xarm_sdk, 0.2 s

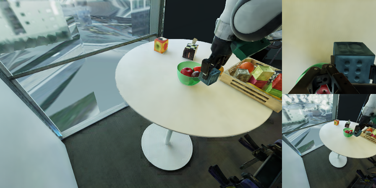R 535 -55 155, 2 -3 -100, 5 100 -3, 49. Camera 312 441 511, 59 -39 -71, -56 -83 -1
arm.set_servo_cartesian([535.0, -55.1, 155.3, -178.2, 1.1, 177.4])
arm.set_gripper_position(479)

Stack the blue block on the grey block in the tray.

arm.set_servo_cartesian([524.4, -138.4, 161.2, -179.9, -0.1, 191.5])
arm.set_gripper_position(80)
